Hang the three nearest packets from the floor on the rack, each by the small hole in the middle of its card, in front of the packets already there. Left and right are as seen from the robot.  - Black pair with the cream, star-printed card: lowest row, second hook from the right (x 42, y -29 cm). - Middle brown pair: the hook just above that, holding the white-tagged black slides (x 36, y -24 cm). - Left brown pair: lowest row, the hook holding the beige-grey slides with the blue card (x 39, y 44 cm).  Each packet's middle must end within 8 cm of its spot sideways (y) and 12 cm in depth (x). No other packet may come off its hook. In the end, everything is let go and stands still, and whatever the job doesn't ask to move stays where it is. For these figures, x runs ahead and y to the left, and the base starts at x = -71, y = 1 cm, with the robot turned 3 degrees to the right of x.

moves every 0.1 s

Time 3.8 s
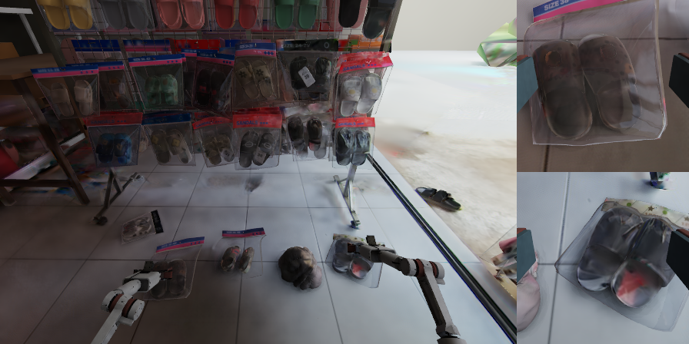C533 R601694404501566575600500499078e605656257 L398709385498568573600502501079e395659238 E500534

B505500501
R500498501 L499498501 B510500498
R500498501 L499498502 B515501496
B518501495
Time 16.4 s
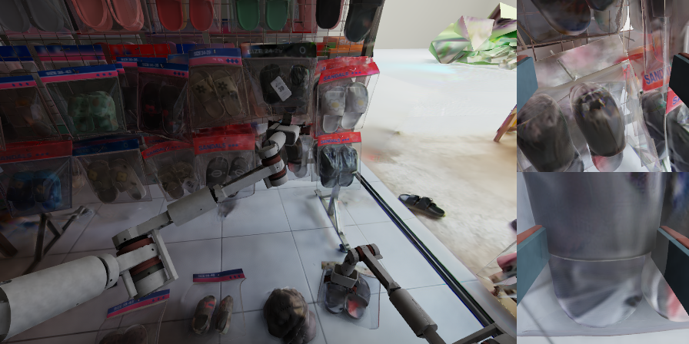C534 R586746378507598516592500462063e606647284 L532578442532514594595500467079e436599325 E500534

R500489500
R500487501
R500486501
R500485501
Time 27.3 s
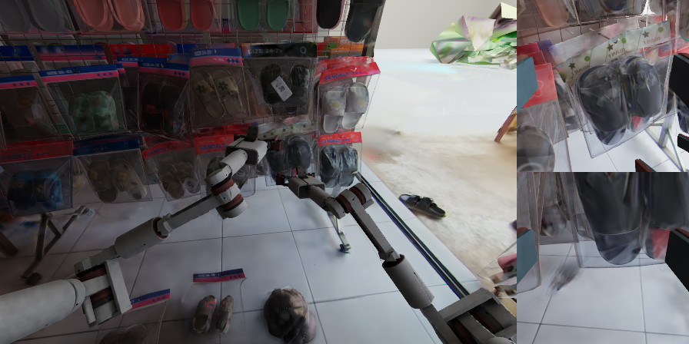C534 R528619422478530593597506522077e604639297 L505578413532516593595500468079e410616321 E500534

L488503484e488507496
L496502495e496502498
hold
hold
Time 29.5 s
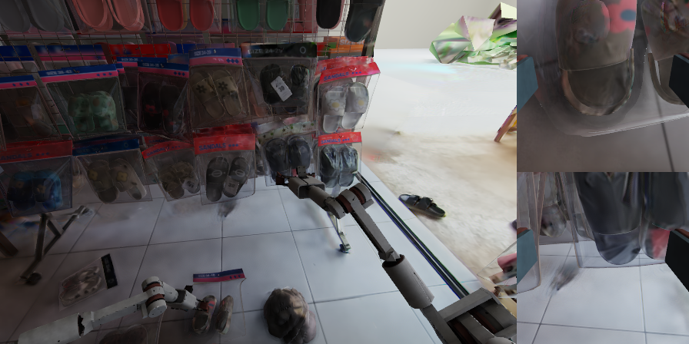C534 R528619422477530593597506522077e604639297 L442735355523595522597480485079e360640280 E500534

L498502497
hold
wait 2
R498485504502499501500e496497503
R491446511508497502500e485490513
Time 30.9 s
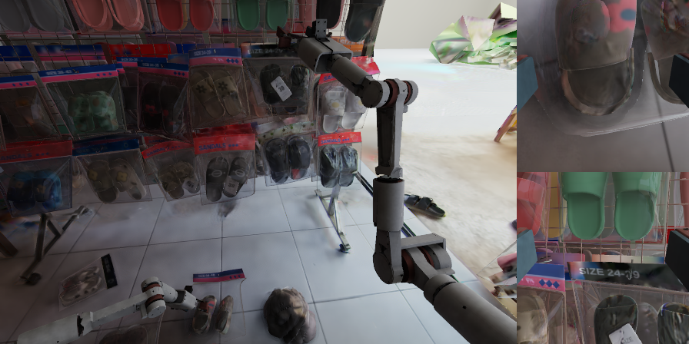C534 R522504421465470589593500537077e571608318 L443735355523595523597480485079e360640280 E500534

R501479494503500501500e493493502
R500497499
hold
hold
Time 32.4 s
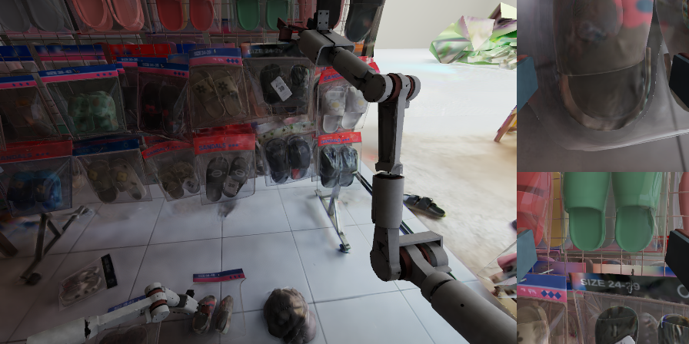C534 R522501420465470589593500537077e570607319 L443744356523595523597480485079e363642279 E500534

L504513503e517514491
L504513503e520516488
L506512501
L503507500
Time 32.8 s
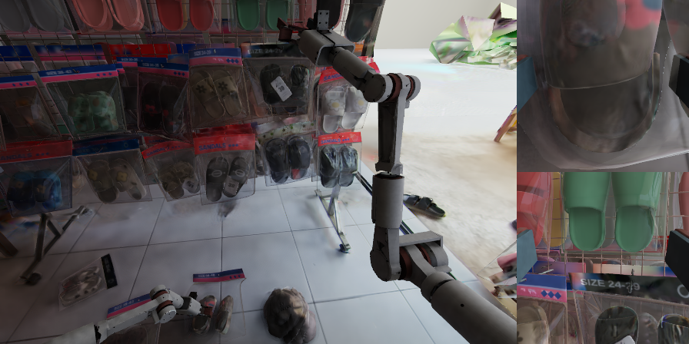C534 R522501420465470589593500537077e570607319 L444749356523595523597480485079e369646276 E500534

L502506501
L502509502e513507496
L502509502e514508495
L503505500499500500460
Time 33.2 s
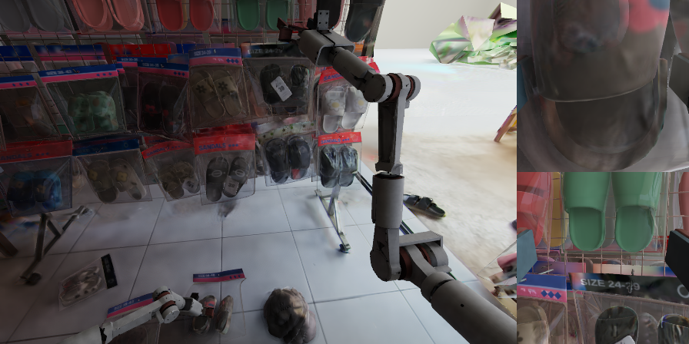C534 R522501420465470589593500537077e570607319 L445752357523595522597480484074e373648275 E500534

L501501500499500500460
L501499501500500500460
L500500500500500500460
L500500500500500500460
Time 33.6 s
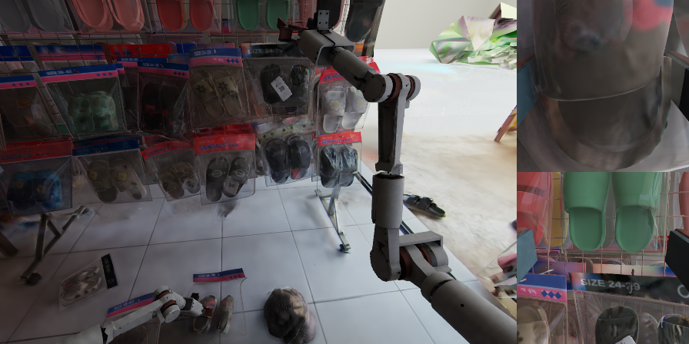C534 R522501420465470589593500537077e570607319 L445752357523595522597480484069e373648275 E500534

L500494500
L500488500
L500486500
L500486501
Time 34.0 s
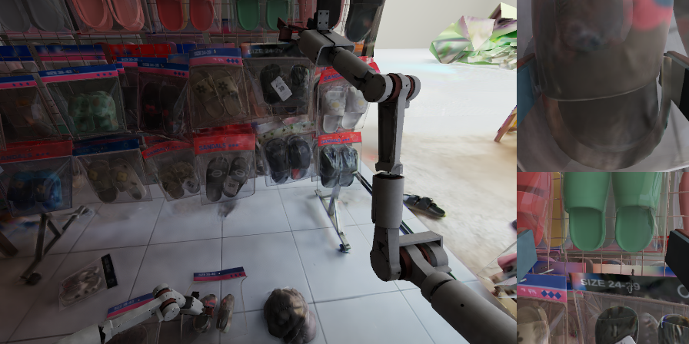C534 R522501420465470589593500537077e570607319 L446748356523595521597480484069e372648275 E500534

L500486501e498501496
L500487500e499502495
L501493500
hold
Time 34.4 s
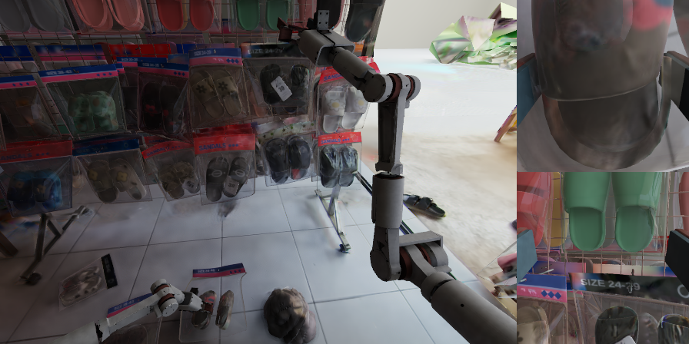C534 R522501420465470589593500537077e570607319 L446743357523595522597480484069e371648274 E500534

hold
hold
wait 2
L510492506501502500490e504500504
L538467521505507499490e518498519
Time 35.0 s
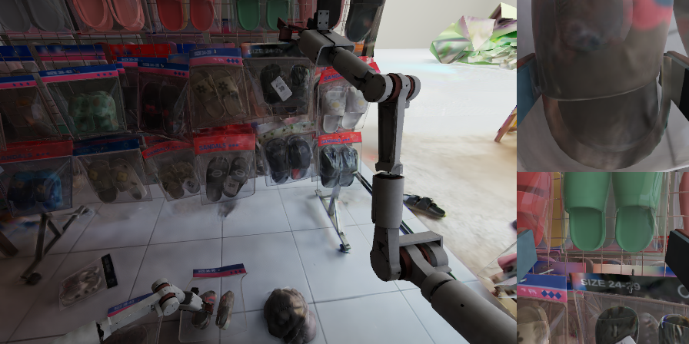C534 R522501420465470589593500537077e570607319 L449741359523595522596481481069e374647277 E500534

L572432539510514499490e535494537
L597397550515520500490e552486553
L612365550519524501490e564474563
L568415527512515501490e540481539
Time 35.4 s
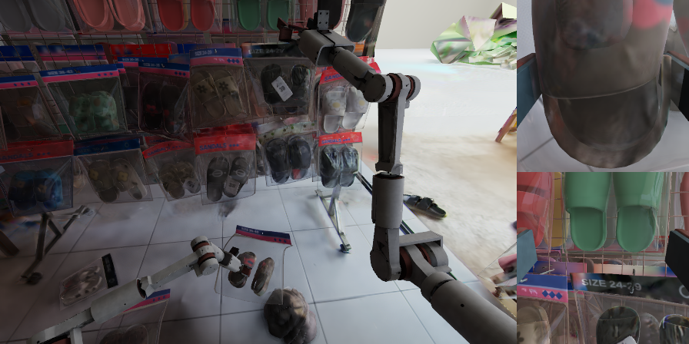C534 R523501420465470589593500537077e570607319 L488698377531589534586488451069e395640297 E500534

L567404519514515502490e543474538
L589356512522523506490e565454552
L565396508517515501490e543467534
L552404495516513504490e542462528
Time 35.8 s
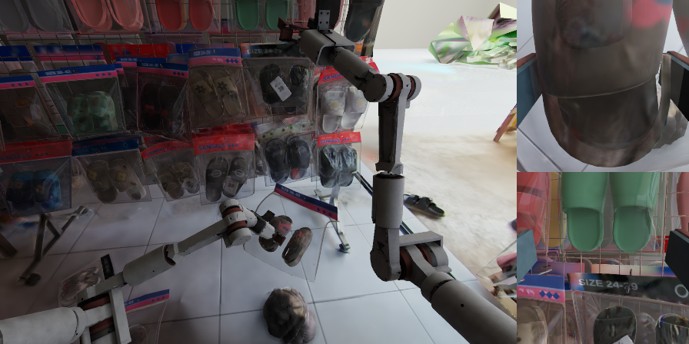C534 R523501420465470589593500537077e570607319 L515653380535581547572508431069e414627312 E500534

L562371481523518509490e559445533
L545411486516512502490e537463520
L532431482513509503490e530467513
L530423475515510506490e536460513
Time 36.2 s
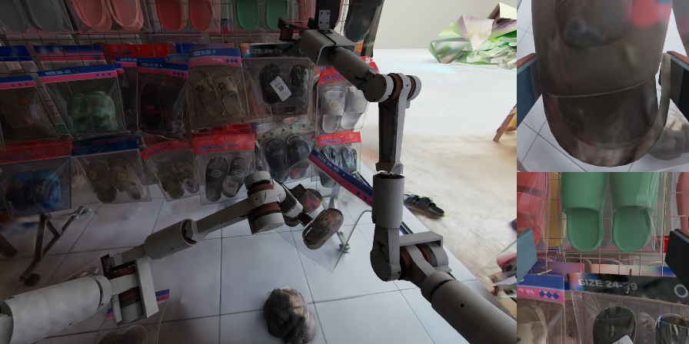C534 R523501420465470589593500537077e570607319 L533614372539571559556532424069e431611321 E500534

L525440479511508502490e526470508
L509479492504503501490e509489502
L502496499
hold
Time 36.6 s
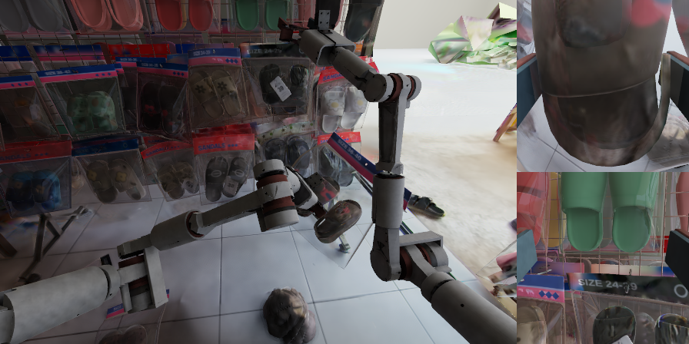C534 R523501420465470589593500537077e570607319 L537604368541568561552538423069e437604322 E500534

hold
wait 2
L498495510502496499490e500497501
L490480538505487495490e499488506
L479461568510478491490e498478510
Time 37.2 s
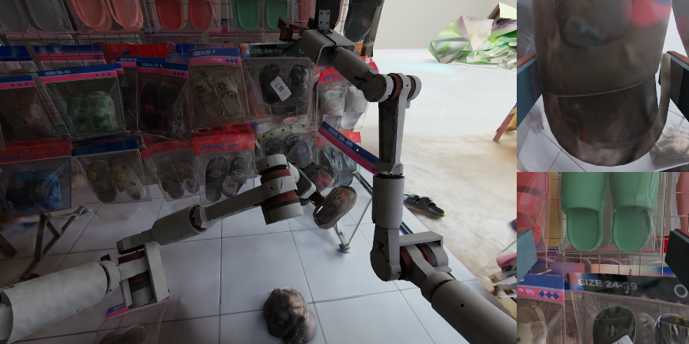C534 R523501420465470589593500537077e570607319 L535598380535562571564539434069e436600324 E500534

L467443587515472488490e497469513
L457429592518470486490e497464514
L451421585519472486490e497462512
L451423568519477487490e497465510
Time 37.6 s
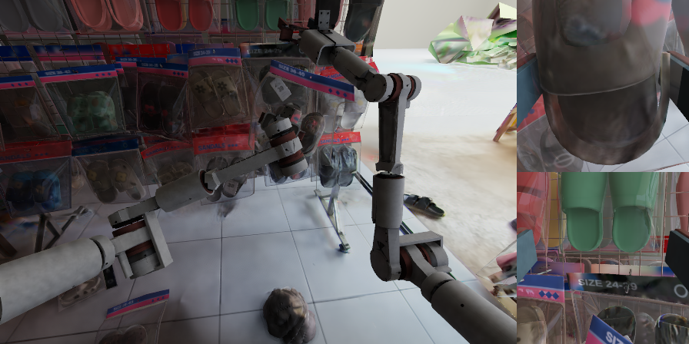C534 R523501420465470589593500537077e570607319 L517567417510534594592533478069e436586329 E500534

L459435548516482490490e497472507
L475461527510490495490e499482504
L491485509504497498490e499493501
L498498502
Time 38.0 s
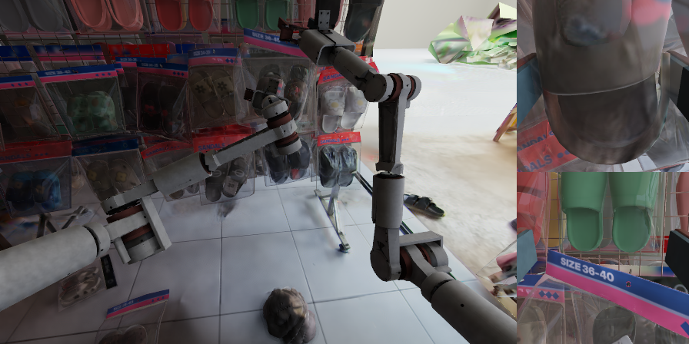C534 R523501420465470589593500537077e570607319 L507553428499521598596527495069e434580331 E500534

hold
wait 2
L498502505e499500500
L495508516e497501501
L495510518e497501501
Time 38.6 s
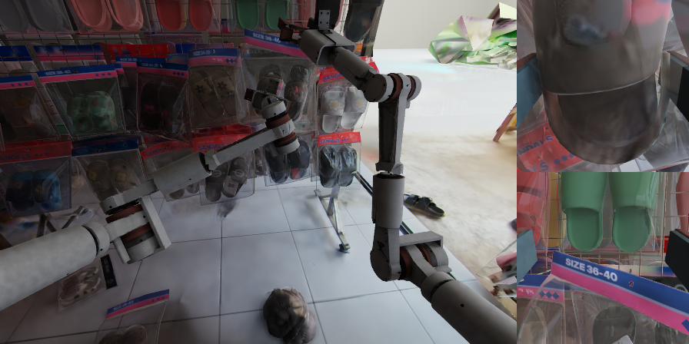C534 R523501420465470589593500537077e570607319 L507554432500521598596527494069e434580331 E500534

L496505509e499500500
L499501501
hold
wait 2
L498501503
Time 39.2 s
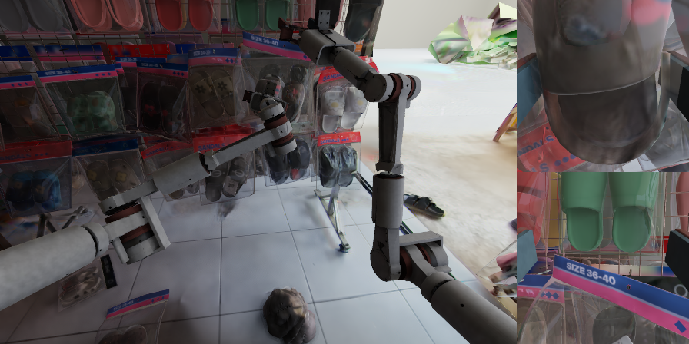C534 R523501420465470589593500537077e570607319 L506555433500521598596527494069e433581331 E500534

L498501505
L498502504e510512495
L498502503e512515493
L500504502
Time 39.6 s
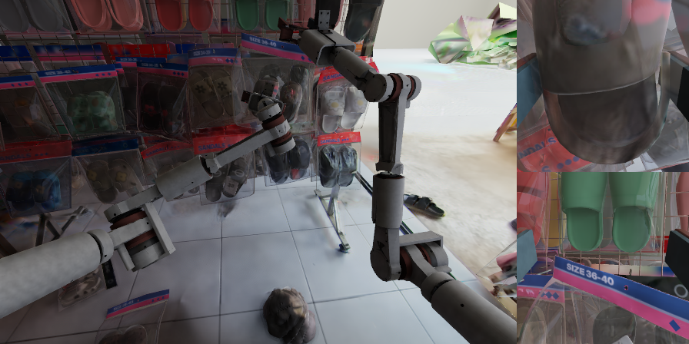C534 R523501420465470589593500537077e570607319 L505556435499521598596528495069e435584330 E500534

L500504503
L500503503
L499502503e505505497
L499502503e506506497
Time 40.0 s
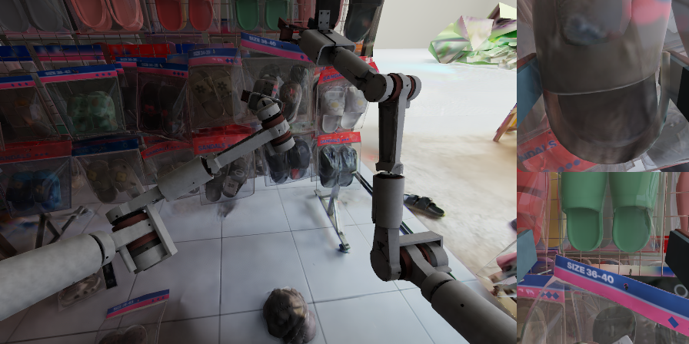C534 R523501420465470589593500537077e570607319 L505556437499521598596528495069e436585329 E500534

L500504503
L500503503
L499502503
L499501504
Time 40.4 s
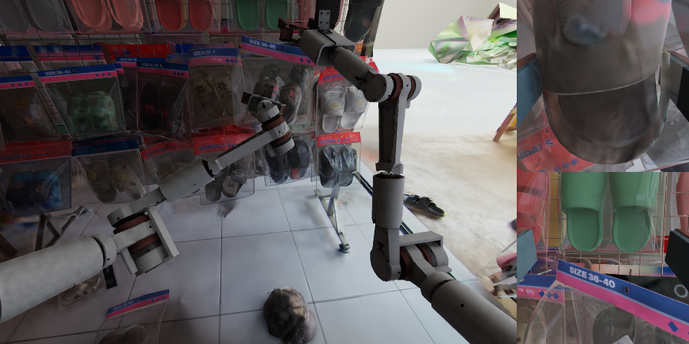C534 R523501420465470589593500537077e570607319 L505558438499521598596528495069e436586329 E500534

L499502504
L500502503
hold
hold
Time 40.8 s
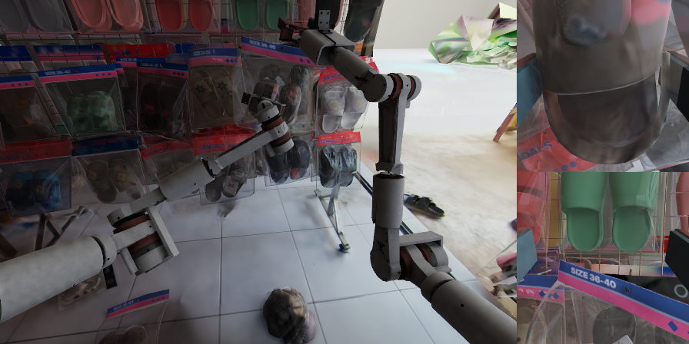C534 R523501420465470589593500537077e570607319 L505558439500521598596527495069e436586329 E500534

hold
hold
L500500500500500500514
L500500500500500500510
L500500500500500500509
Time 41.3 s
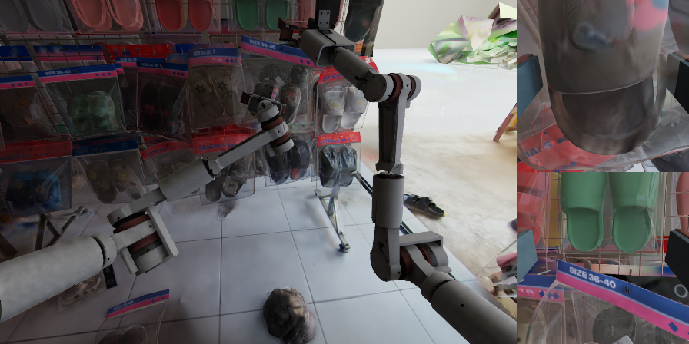C534 R523501420465470589593500537077e570607319 L505558439500521598596527495075e436586329 E500534

hold
hold
hold
hold
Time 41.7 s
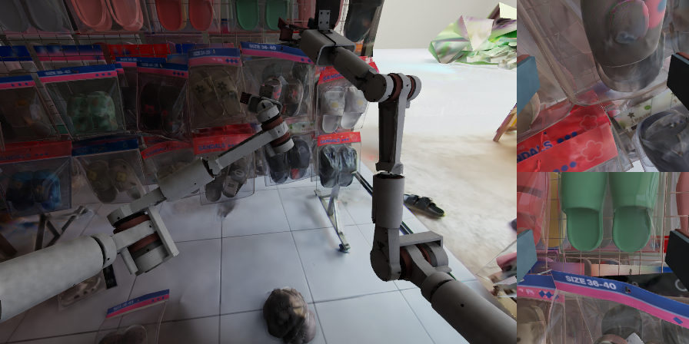C534 R523501420465470589593500537077e570607319 L505558439500521598596527495077e436586329 E500534

hold
hold
hold
hold
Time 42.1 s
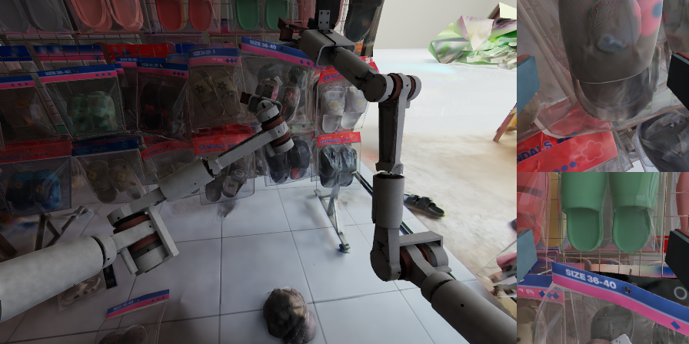C534 R523501420465470589593500537077e570607319 L505558439500521598596527495077e436586329 E500534

L500497490e501501499
L501492469e501506498
L502490454e501510497
L502493462e502508497
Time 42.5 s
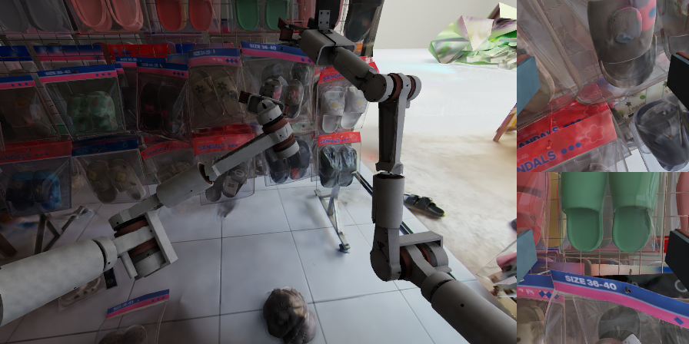C534 R523501420465470589593500537077e570607319 L504554427499521598596527495077e436588328 E500534

L501498484e501504499
L500500497
hold
hold
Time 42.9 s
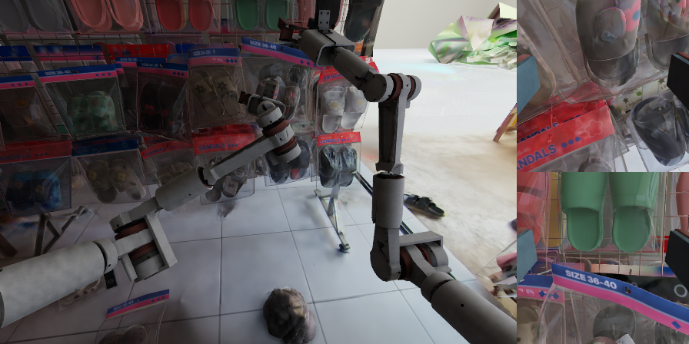C534 R523501420465470589593500537077e570607319 L505554423500520598596527494077e436589328 E500534

hold
hold
hold
B502504505
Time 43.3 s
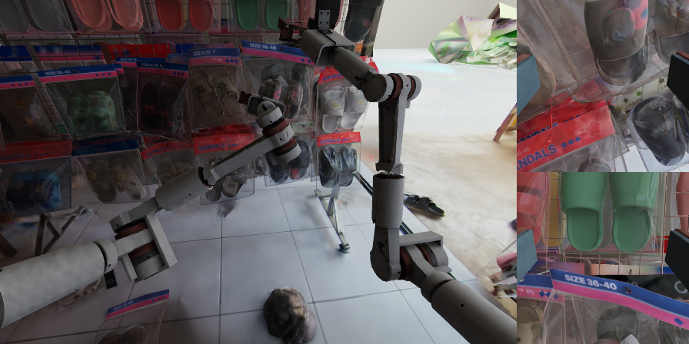C534 R523501420465470589593500537077e569607319 L505554423500520598596527494077e436589328 E500534

B502509511
B503514515
B503517519
B503518520
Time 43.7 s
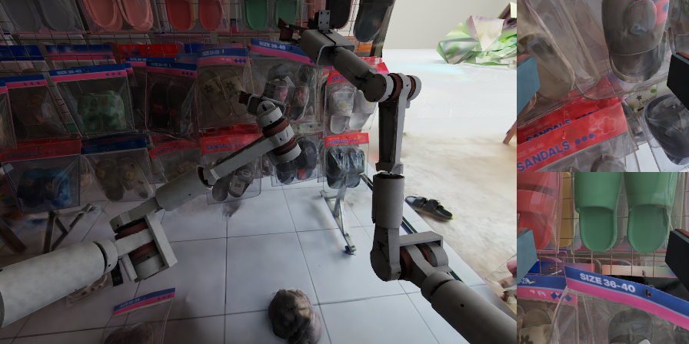C533 R519495425462470588592500540077e569600326 L501548428497520598596527497077e435583331 E500534

B503518521
B503518521
B503518521
B503518521
